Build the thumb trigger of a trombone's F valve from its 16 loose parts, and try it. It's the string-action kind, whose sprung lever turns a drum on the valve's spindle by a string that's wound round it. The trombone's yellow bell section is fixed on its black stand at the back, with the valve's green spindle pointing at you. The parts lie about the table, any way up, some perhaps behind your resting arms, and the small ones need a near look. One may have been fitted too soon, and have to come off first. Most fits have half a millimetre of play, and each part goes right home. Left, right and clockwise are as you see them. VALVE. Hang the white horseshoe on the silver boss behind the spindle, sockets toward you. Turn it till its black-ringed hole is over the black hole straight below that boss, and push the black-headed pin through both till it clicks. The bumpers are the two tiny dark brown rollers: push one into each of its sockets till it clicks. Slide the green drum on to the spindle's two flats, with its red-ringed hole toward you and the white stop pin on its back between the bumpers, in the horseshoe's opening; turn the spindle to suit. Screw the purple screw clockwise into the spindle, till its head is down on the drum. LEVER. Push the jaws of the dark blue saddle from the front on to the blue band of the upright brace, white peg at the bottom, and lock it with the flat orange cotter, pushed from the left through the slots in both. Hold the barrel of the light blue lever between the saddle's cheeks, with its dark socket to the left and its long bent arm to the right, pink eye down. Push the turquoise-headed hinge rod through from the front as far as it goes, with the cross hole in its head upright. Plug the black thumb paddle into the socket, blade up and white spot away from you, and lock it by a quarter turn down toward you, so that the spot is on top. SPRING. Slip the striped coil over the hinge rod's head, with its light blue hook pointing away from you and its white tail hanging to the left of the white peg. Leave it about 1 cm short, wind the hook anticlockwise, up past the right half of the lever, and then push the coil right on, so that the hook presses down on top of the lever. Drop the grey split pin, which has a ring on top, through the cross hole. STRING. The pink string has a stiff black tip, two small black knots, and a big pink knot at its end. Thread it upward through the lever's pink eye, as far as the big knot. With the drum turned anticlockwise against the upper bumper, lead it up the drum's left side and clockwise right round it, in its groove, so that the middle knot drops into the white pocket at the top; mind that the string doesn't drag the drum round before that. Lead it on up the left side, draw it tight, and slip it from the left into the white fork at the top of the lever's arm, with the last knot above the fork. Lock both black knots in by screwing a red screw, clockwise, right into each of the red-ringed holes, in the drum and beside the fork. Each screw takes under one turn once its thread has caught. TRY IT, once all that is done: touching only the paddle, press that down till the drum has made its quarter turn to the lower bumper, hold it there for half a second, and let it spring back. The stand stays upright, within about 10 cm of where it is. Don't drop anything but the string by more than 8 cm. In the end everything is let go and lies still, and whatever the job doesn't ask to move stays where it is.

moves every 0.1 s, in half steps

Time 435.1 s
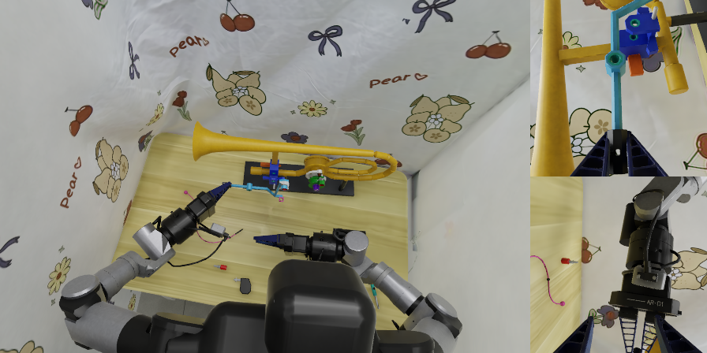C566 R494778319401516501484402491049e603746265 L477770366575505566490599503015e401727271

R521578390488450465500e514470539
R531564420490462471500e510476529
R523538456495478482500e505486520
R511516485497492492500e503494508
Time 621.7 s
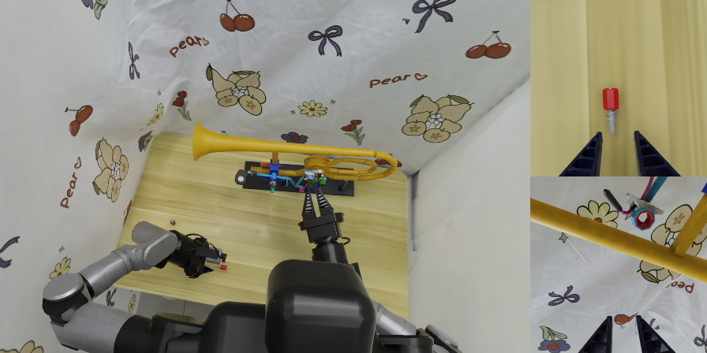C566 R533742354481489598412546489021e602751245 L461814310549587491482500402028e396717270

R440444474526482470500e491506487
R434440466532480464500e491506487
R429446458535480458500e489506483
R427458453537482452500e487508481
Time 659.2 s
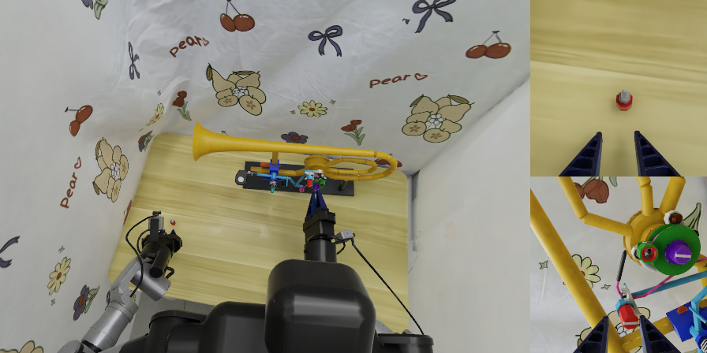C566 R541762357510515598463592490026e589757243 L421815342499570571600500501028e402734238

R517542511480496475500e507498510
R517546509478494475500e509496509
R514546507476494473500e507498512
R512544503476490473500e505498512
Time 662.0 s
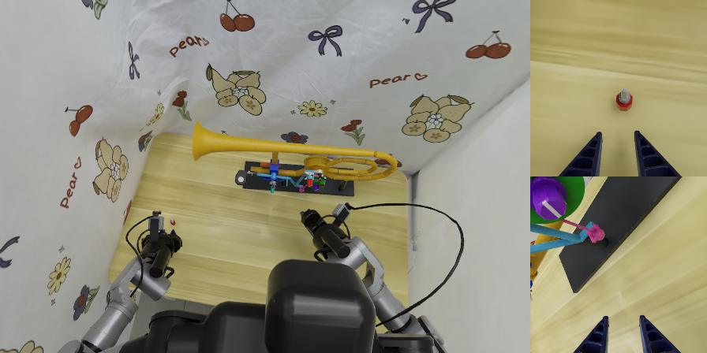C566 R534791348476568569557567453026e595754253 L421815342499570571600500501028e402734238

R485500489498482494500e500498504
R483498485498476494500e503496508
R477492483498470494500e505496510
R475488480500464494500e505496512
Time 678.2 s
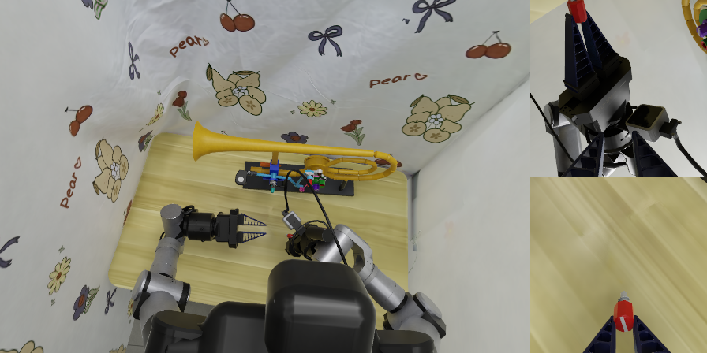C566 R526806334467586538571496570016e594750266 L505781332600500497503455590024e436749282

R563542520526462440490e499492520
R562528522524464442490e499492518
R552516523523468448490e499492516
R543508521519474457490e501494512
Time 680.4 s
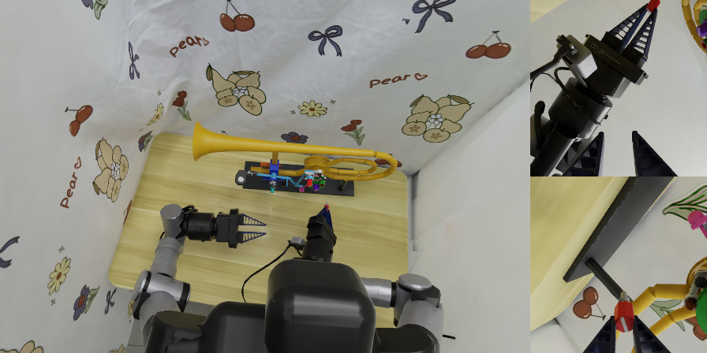C566 R554792356522541588439435546015e594745275 L505781332600500497503455589024e436749282

R491430515532470440490e503490512
R484432505531472444490e505490510
R478436497529476450490e505490510
R477446491525480458490e503492508
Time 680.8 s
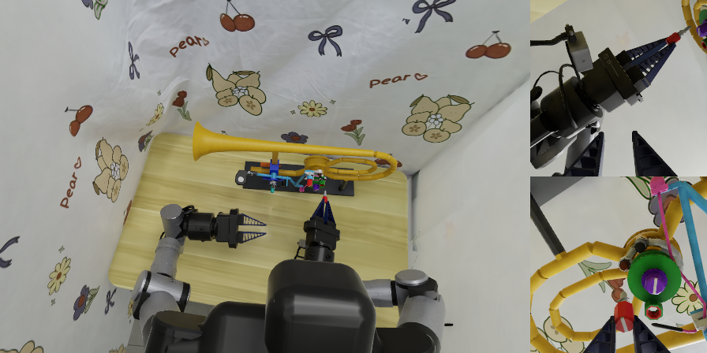C566 R549777356514512598411458518015e595743277 L505781332600500497503455590024e436749282

R477456489522484465490e502494506
R483470491516488475490e502496506
R492484495509494485490e502496504
R500494498504498494490e502498502
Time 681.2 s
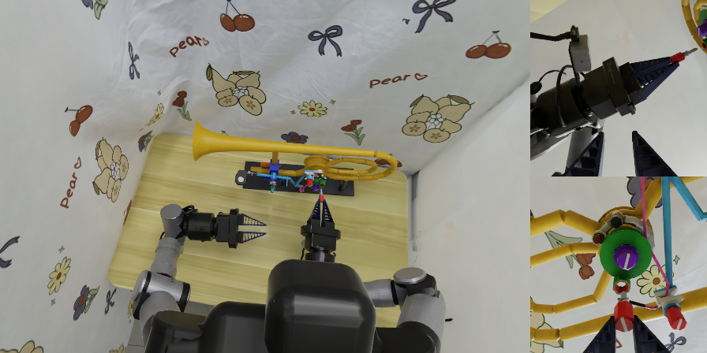C566 R546771355508500600405471508015e595742278 L505781332600500497503455589024e436749282

hold
hold
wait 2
R502500506
R503498510498502500490
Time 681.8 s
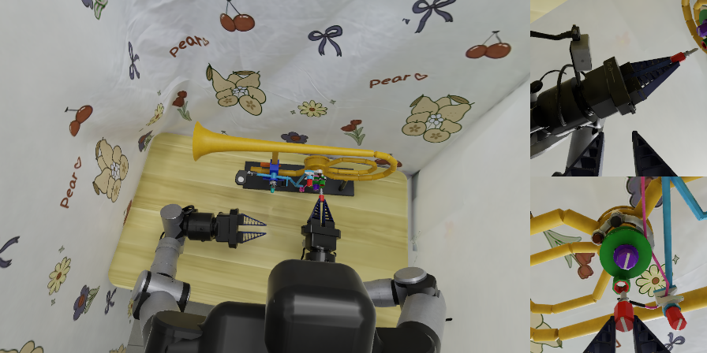C566 R547771355508500600404472508015e595742278 L505781332600500497503455589024e436749282

R503498512496502500490
R501498510
R501498510e505504490
R501500508e503506488
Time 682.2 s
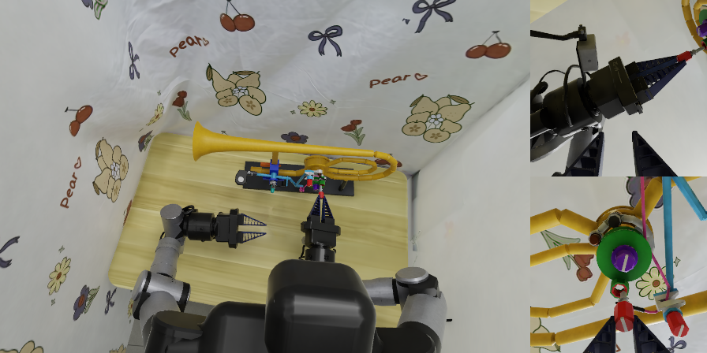C566 R546771357508502600404472508015e596742278 L505781332600500497503455589024e436749282

R506502504
R504500504
R502500506
R501502508
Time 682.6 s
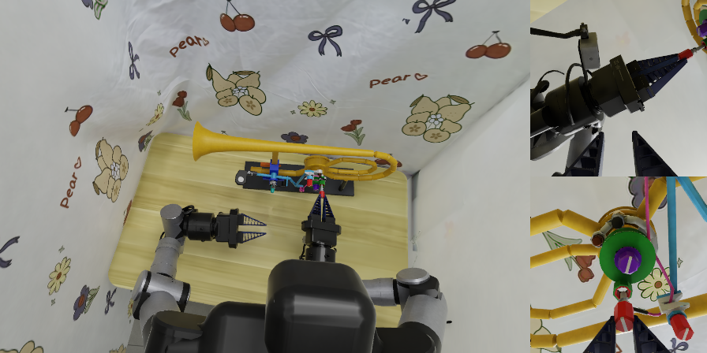C566 R547771358508502600404472508015e596742278 L505781332600500497503455589024e436749282

R501500512
R501500512
R501500512
R501500510
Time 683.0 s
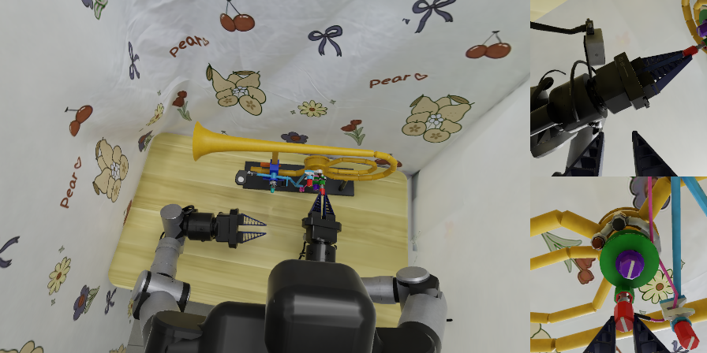C566 R547771361508502600404472508015e595742279 L505781332600500497503455589024e436749282

R499500508
R498500506
R500500506
hold
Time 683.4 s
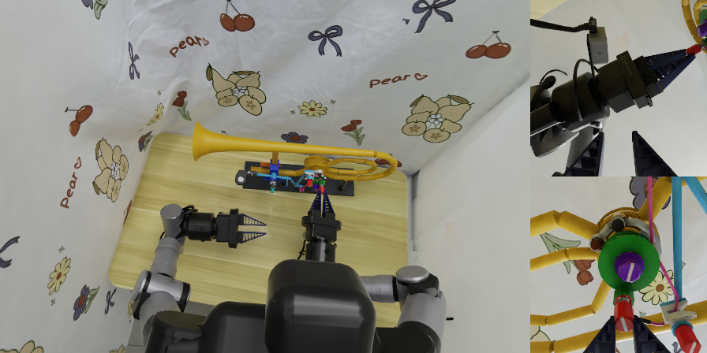C566 R547771362508502600404472508015e595742279 L505781332600500497503455589024e436749282

hold
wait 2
R500500500503502544490
R498500504506502590490
R500500506506502600490
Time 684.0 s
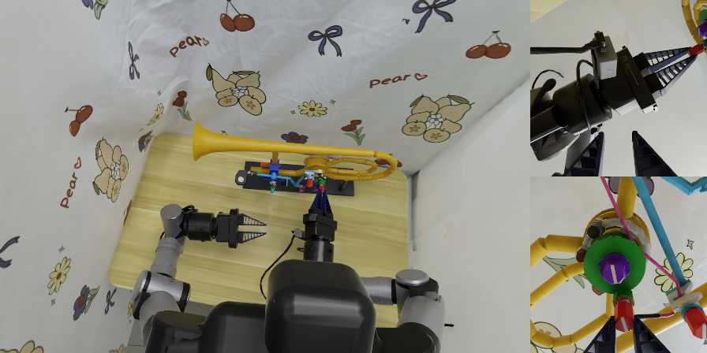C566 R547771362508502600426433507015e594744277 L505781332600500497503455589024e436749282

R500500504508504598490
R500500502508504600490
R500500500508502600490
R500498498506502600490
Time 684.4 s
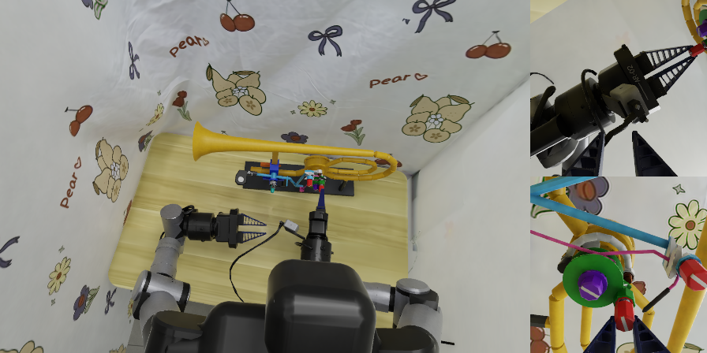C566 R547771363508502600494400503015e593747272 L505781332600500497503455589024e436749282

R500498498506502600490
R500498502508504600490
R500498506508504598490
R501496508508502600490
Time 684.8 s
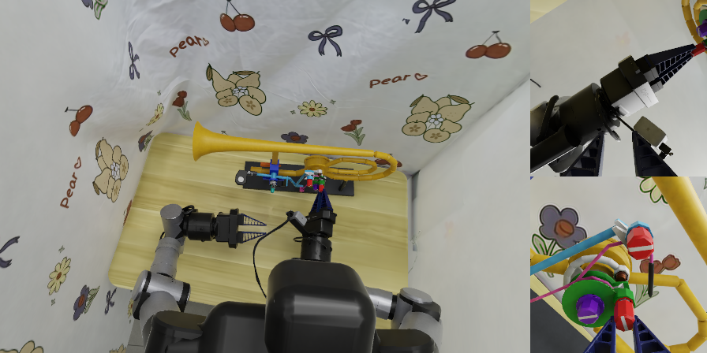C566 R547771363508503600566425497015e594750266 L505781332600500497503455589024e436749282

R500496504508502600490
R500496500508502600490
R502496498508502600490
R502496498510504598490
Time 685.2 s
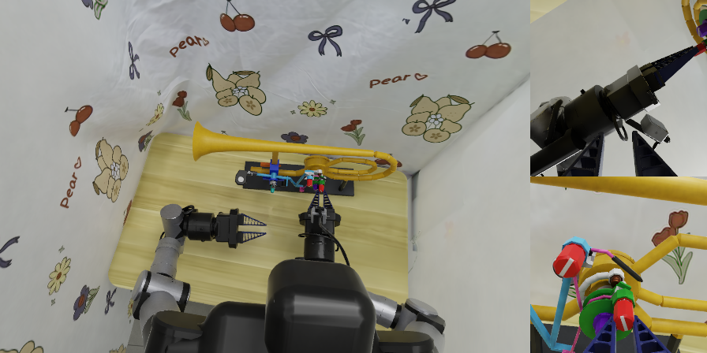C566 R547771363508503600599493492015e595752260 L505781332600500497503455589024e436749282

R502496502510504598490
R502494504508502600490
R504496506508502600490
R504496506508504598490
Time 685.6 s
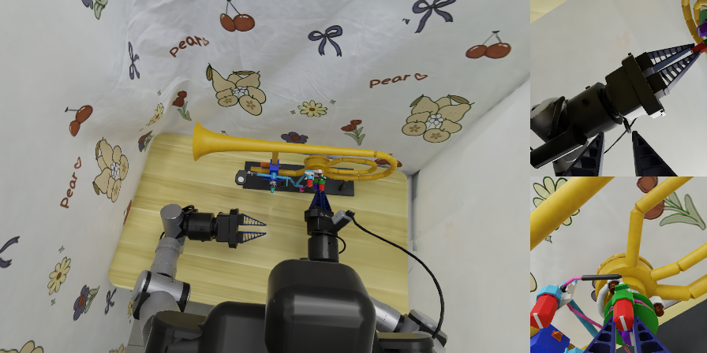C566 R547771364508503600575566492015e595754253 L505781332600500497503455589024e436749282

R506496504508504598490
R506496500510504598490
R504498498510504598490
R498494500510502600490
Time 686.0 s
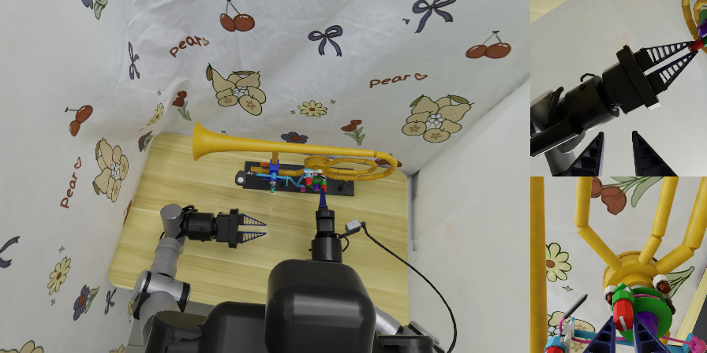C566 R549772364510503599507600496016e593756247 L505781332600500497503455589024e436749282

R500500500500500500490
R500500500500500500490
R504502500502502528490
R500500500501500508490
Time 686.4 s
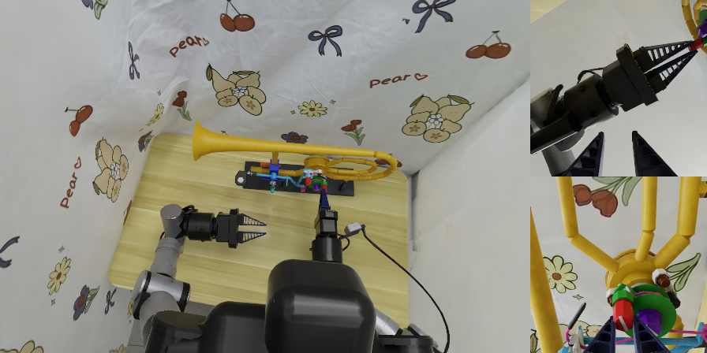C566 R549772364510503599498600497016e592756246 L505781332600500497503455589024e436749282

hold
hold
R496496500499500484490
R492494501498500466490
R490494501498500464490
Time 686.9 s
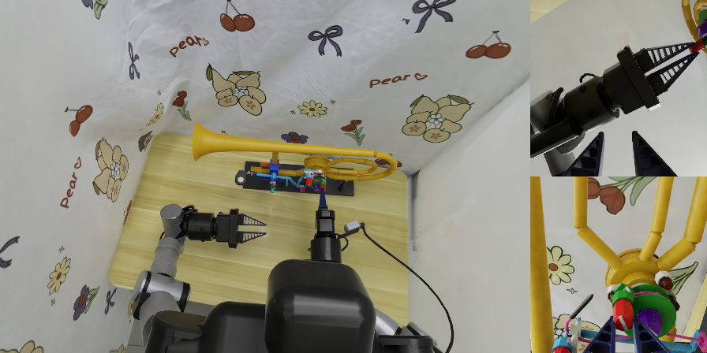C566 R548772364510503599514599496016e592756247 L505781332600500497503455589024e436749282

R490494501496500464490
R494496500497500480490
hold
hold
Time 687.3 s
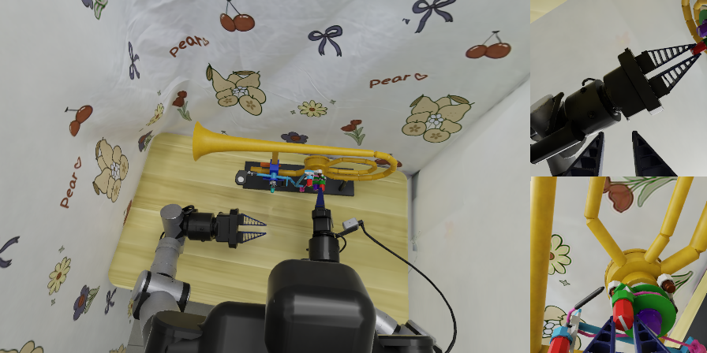C566 R547771364510503599526596494016e592756248 L505781332600500497503455589024e436749282

hold
R498498500500500500514
R498498500500500500507
hold
hold
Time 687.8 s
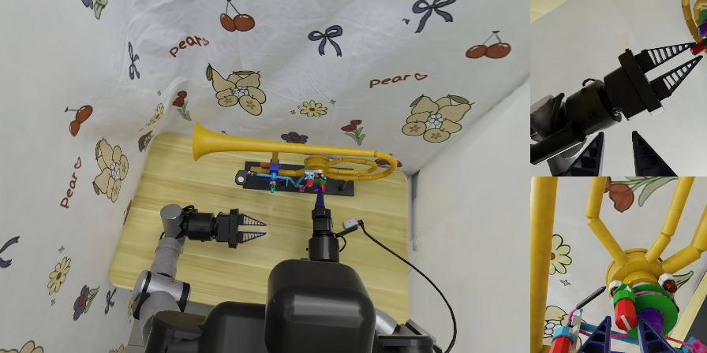C566 R547771364510503599526596494023e592756248 L505781332600500497503455589024e436749282

hold
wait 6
R498500474 L494496502513502509500
R495500450 L490492507525506518500
R494500434 L490490505527508520500
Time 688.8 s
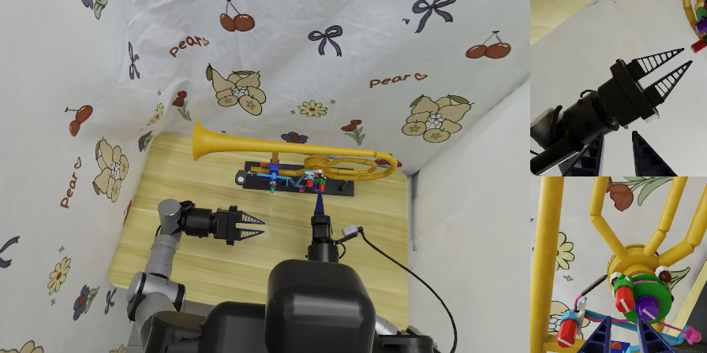C566 R546771357510503599526596495023e592756244 L503779334599509495509446584024e433749281

R494498430 L492492503525508518500
R495502450 L494496500517504513500
R499502480 L494496502519504515500
R502500496 L490496503525508520500
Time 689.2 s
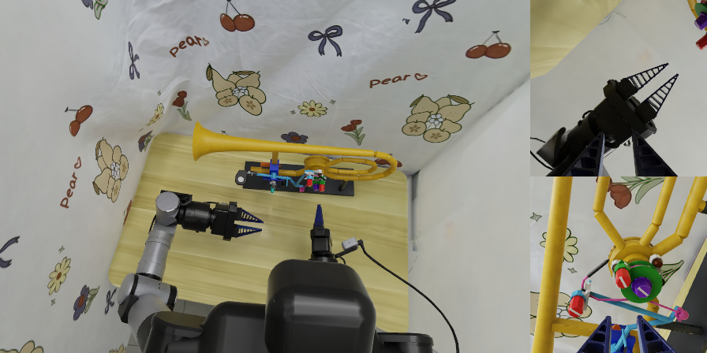C566 R545771349510503599526596494023e593756238 L501778334597522493520435573024e428747280

L490490507529508522500
L491490509529508522500
L491492509529508522500
L491492511529508522500
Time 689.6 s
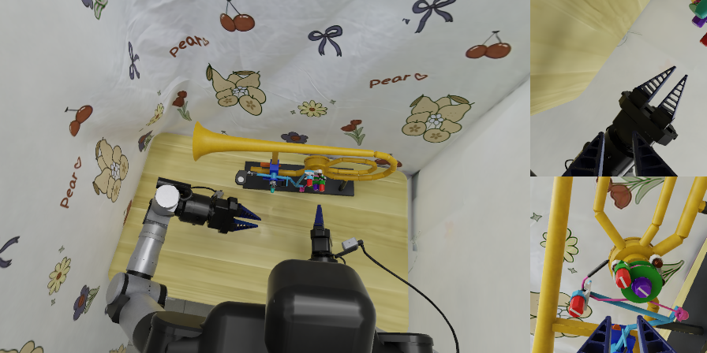C566 R545770349510503599526596494023e593756238 L499776337592540495536425556024e422743280

L491490513527508520500
L491490515527508520500
L491492517529508522493
L493492518529508522493
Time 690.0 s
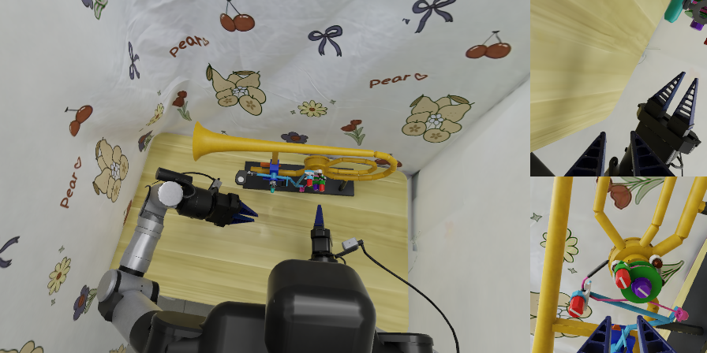C566 R545771349510503599526596494023e594756238 L496775340584555500551423538020e418739281

L493492518529508522492
L493492518529508522495
L491492521529508520494
L491492523529508520500
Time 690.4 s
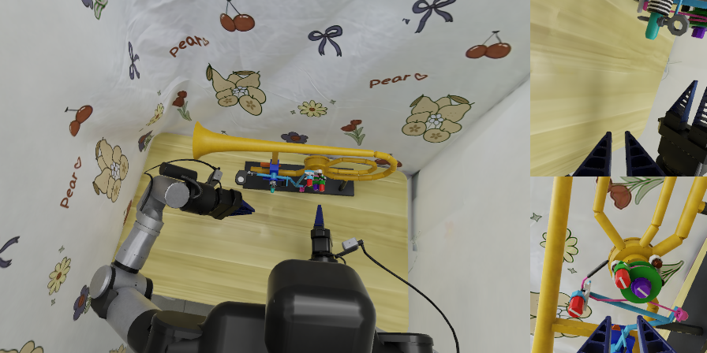C566 R545771349510503599526596494023e594756238 L494774345574567509565426518012e415735283

L491494523527508522495e485474513
L493492522527508522500e487474513
L494494524529510522500
L494494524529510520500
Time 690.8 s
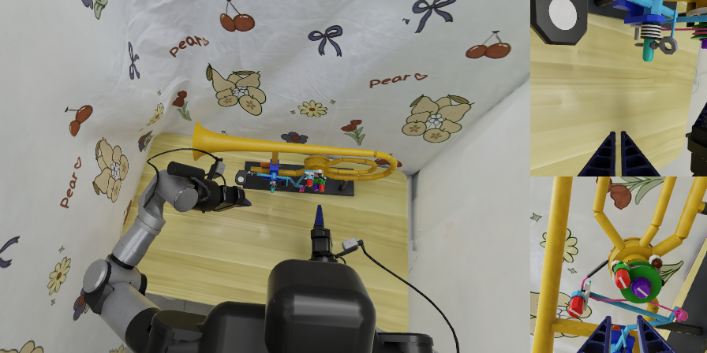C566 R545771349510503599526596494023e594756238 L492772351562575521577436499007e413731285

L494494526529508520493
L494494526529508522493
L494494528527508522500
L494494530527508522500
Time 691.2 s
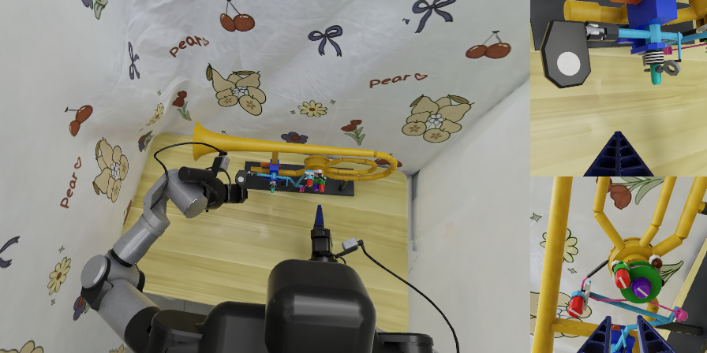C566 R545771349510503599526596494023e594756238 L489771357551579534586453482000e413728287

L494496532529508520500
L494496532529508520500
L494498532527508522500
L496496534527510522500
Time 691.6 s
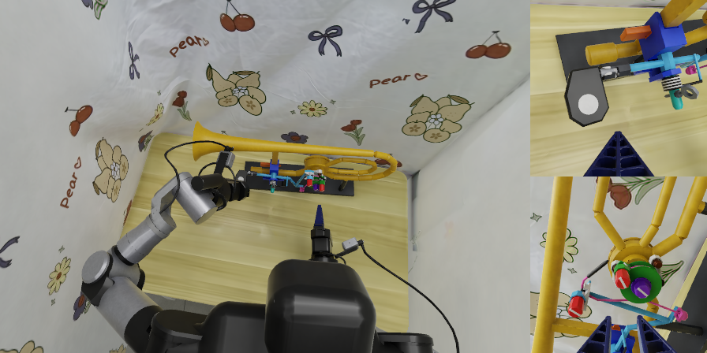C566 R545771349510503599526596494023e594756238 L487770365540577549591473469000e413727289

L496498532525508518500
L498500526521506515500
L499500520517506513500
L503500510508504507500
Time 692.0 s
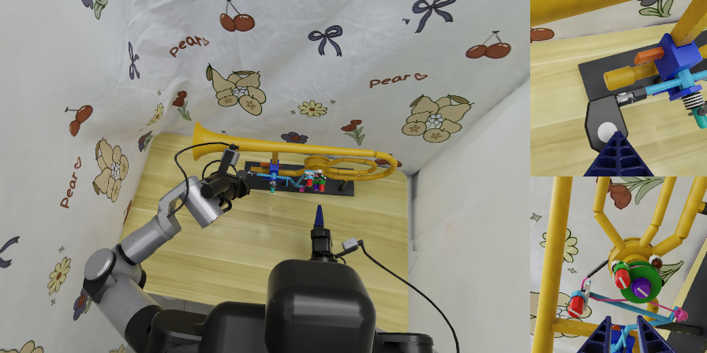C566 R545771349510503599526596494023e594756238 L486770371534574559592488463000e414728290

L503500508506504506500
L499500512508504507500
L501500512508502505500
L501502510508502505500
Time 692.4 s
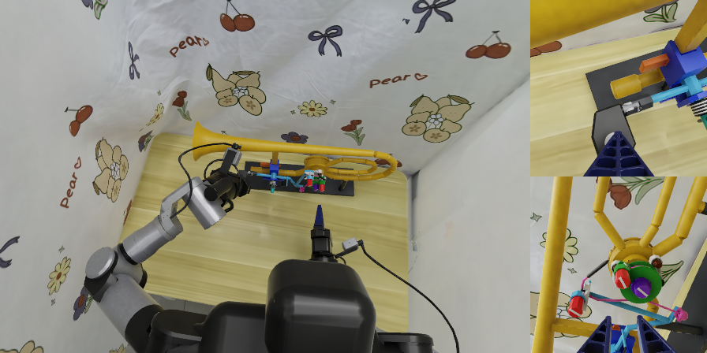C566 R545771349510503599526596494023e594756238 L485769373531571563592495461000e415728290

L501502508506502506500
L501502508506504506500
L501500510508504505500
L500502504
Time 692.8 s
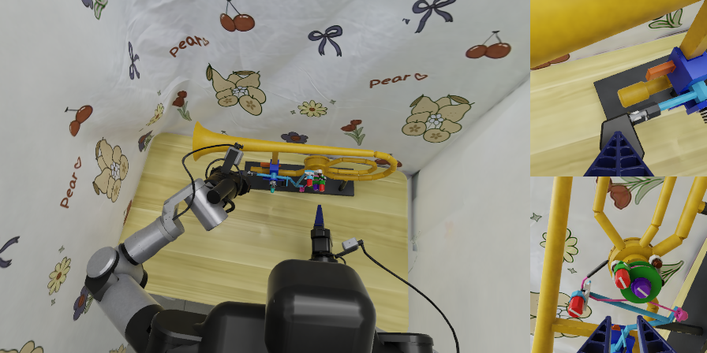C566 R545771349510503599526596494023e594756238 L485769376530569566591500459000e415728290

L502504498
L502504498
L502504498
L502504498
hold
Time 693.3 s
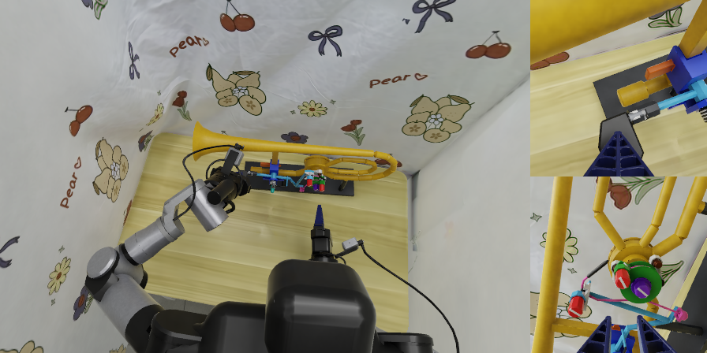C566 R545771349510503599526596494023e594756238 L485770375530569566591500459000e415728290

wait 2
L498514498
L496528496
L494536496
L494534498
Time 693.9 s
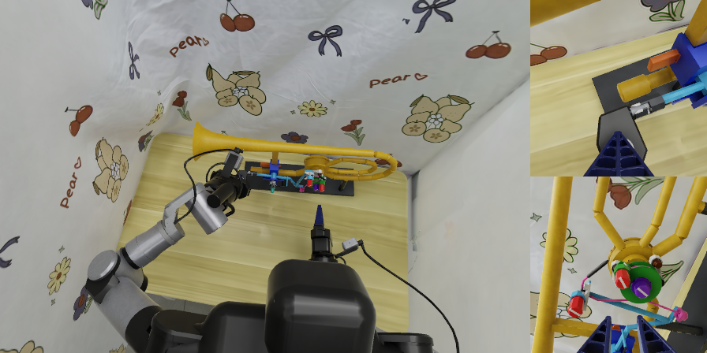C566 R545771349510503599526596494023e594756238 L484774375530569566591500458000e415730288

L496534500
L496536498
L498526498
L498522498
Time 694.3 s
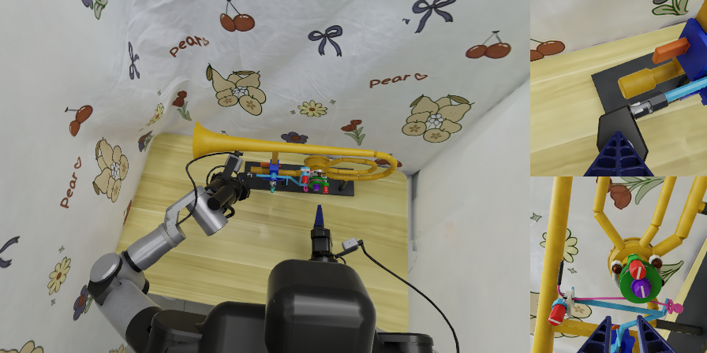C566 R545771349510503599526596494023e594756238 L484779376530569566591500458000e415732287

L498522498
L500524496
L498518496
L498514496
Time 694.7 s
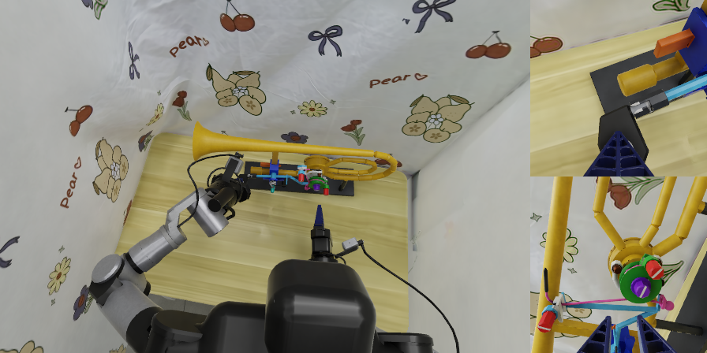C566 R545771349510503599526596494023e594756238 L484782376530569566591500458000e416734286

L500514498
L500518498
L498514498
L498512498
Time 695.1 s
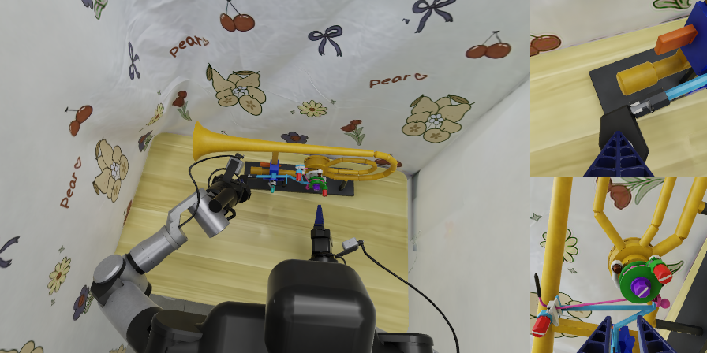C566 R545771349510503599526596494023e594756238 L485784376530569566591500458000e417734286

L500514498
L500512496
L498510494
L498510494
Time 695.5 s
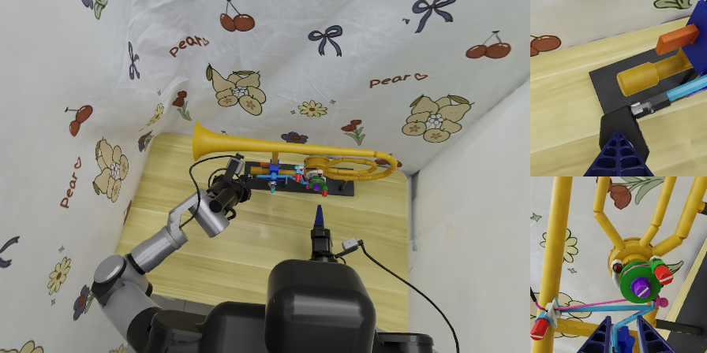C566 R545771349510503599526596494023e594756238 L485784376530568567591501458000e417734286

L498510494
L498510494
L498510494
L498508494
L498508494
L498510494
L498510494
L498508494
L498508494
L498510494
L498510494
L498464494
L497420492
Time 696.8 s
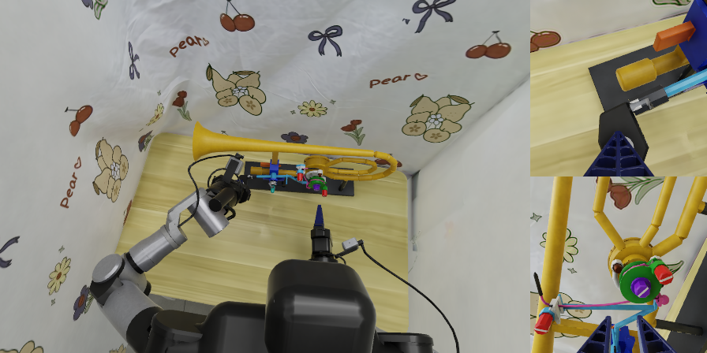C566 R545771349510503599526596494023e594756238 L484780375530570565591500458000e416733286

L498402496504500500518
L495418488504500500518
L489436479500500500535
L489438479502500500524
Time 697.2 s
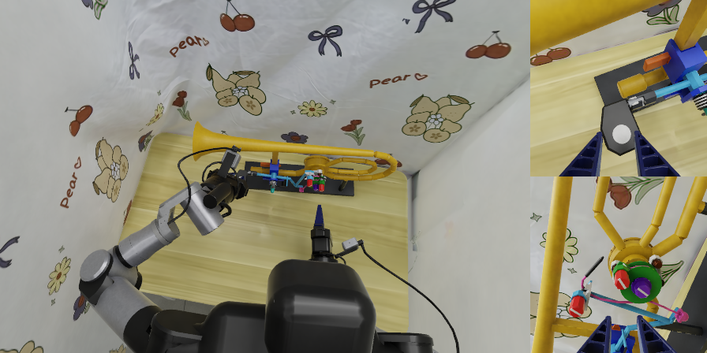C566 R545771349510503599526596494023e594756238 L483765371530569566591500458033e412726288

L493462488502500500512
L500486498
L498496502
L498496502
L498496502
L498496502
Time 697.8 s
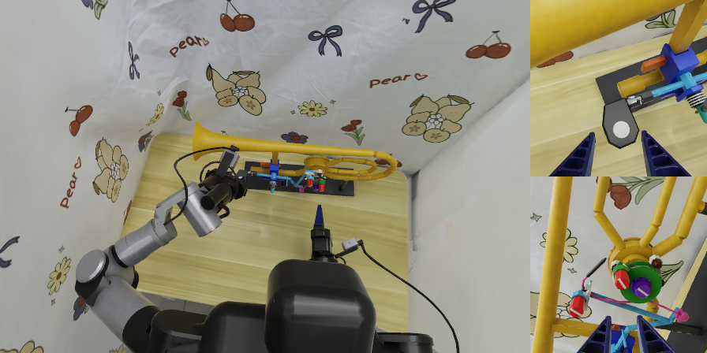C566 R545771349510503599526596494023e594756238 L482762370530569566591500458039e411725288

hold
hold
hold
hold
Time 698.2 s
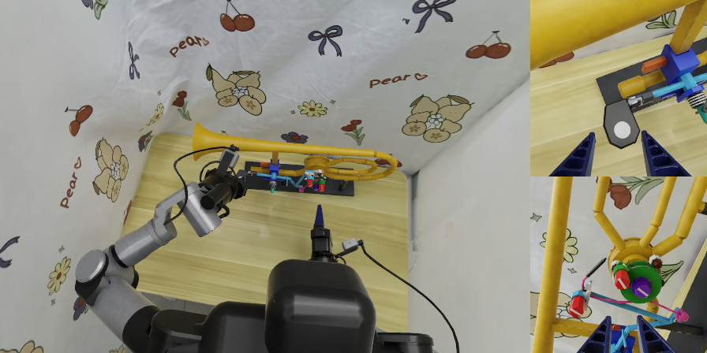C566 R545771349510503599526596494023e594756238 L482762370530569566591501458039e411725288

hold
hold
hold
hold
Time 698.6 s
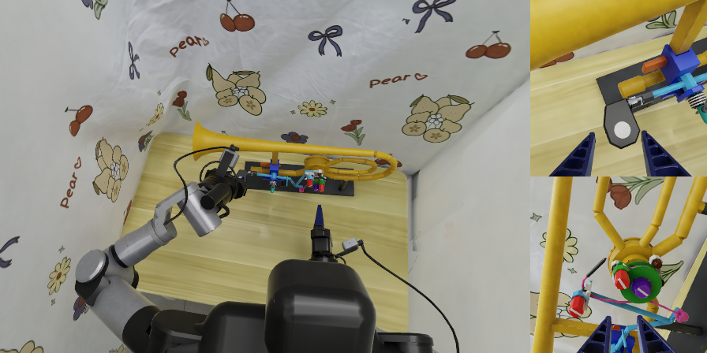C566 R545771349510503599526596494023e594756238 L482762370530569566591501458039e411725288

hold
hold
hold
hold
